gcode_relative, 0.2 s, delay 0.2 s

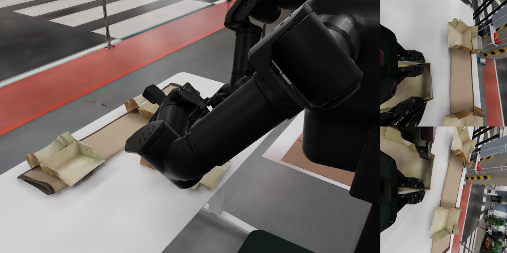R 478 -93 36, 75 0 -66, 10 -99 11, 2. L 475 37 41, 50 14 -85, 2 -99 -15, 2. Camera -95 757 737, 43 -73 -54, -86 -51 0

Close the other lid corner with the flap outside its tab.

T1 G91 G1 X-0.3 Y-0.2 Z-0.4 A0.0 B0.0 C0.0 S0.0
T2 G91 G1 X-0.2 Y0.6 Z-0.2 A0.0 B0.0 C0.0 S27.8
